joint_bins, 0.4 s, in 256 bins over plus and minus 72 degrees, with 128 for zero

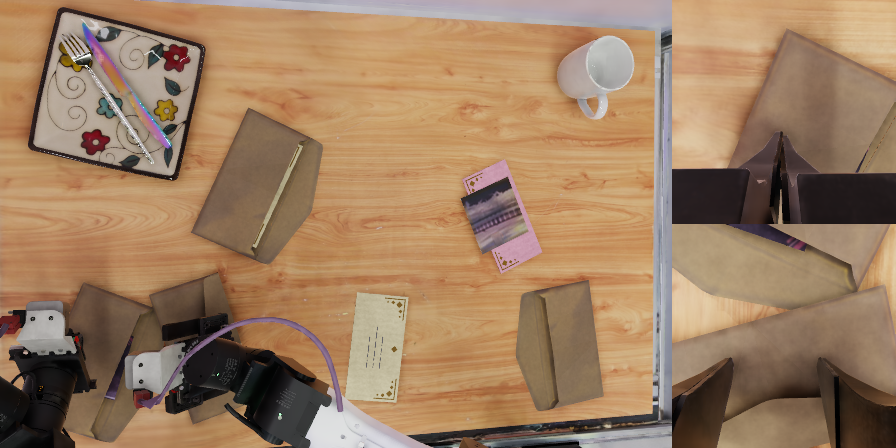R joints 64 150 135 -36 -20 -22, 237 273 33, -5 67 -74, 100 5 -2, 65. L joints 35 79 36 -15 20 27, 260 432 32, 59 -1 -81, 3 -100 3, 0. Camera 448 204 857, -2 -18 -98, 1 -98 18

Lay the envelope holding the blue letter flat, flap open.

128 128 124 130 128 128 196 128 130 127 125 126 129 0
